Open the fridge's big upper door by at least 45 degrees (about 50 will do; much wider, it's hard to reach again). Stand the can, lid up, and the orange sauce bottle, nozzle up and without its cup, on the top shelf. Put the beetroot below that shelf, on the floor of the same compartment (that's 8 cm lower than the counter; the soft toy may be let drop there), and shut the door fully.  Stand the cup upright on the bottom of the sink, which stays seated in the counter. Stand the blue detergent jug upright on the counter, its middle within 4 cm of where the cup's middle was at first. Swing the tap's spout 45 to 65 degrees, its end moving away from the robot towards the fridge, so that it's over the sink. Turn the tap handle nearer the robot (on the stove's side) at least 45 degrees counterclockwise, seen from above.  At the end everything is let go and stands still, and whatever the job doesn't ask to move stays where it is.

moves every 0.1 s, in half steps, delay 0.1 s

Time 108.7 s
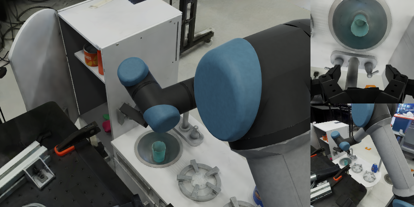C545 R504700433527591533423500564077

R488478488
R487472484
R487474484
R487472484
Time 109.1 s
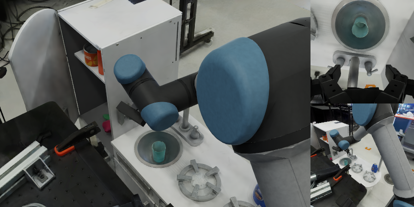C545 R502696431527591533423500564077

R490480490
R494490494
hold
hold
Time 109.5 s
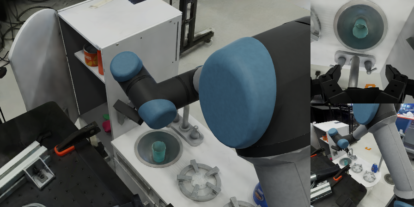C545 R501693430527591533423500564077

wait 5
R508496502500504502500
R530486509500518508500
R561472516499540518500
R589460521499558526500
R605452520499568530500
R608450514499572530500
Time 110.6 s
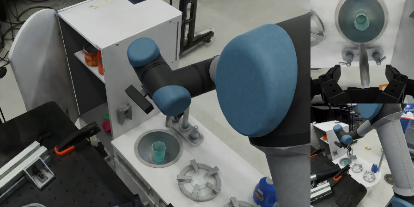C545 R514687433523594525446491584077

R600454508499568526500
R580462503499558522500
R554476502500538514500
R526490501500518508500
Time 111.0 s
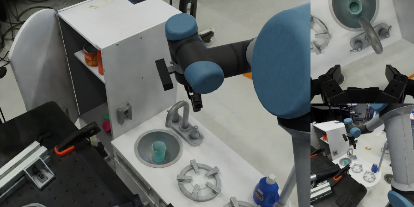C545 R529680434517597517482486597077

R508500500
hold
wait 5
R504514500500508504500
R518552505497530516500
